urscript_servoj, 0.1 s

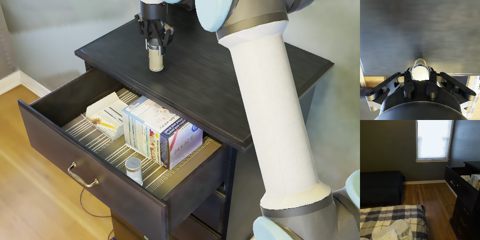R joints -206 -48 70 -112 -90 63, 732 -205 98, 0 0 -100, -100 -2 0, 42. Camera -62 564 818, 50 -55 -67, -74 -67 0
servoj([-3.5920, -0.8338, 1.2207, -1.9567, -1.5683, 1.0997])
rq_move(130)

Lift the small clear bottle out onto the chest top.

servoj([-3.5891, -0.8330, 1.2210, -1.9569, -1.5688, 1.1025])
rq_move(183)
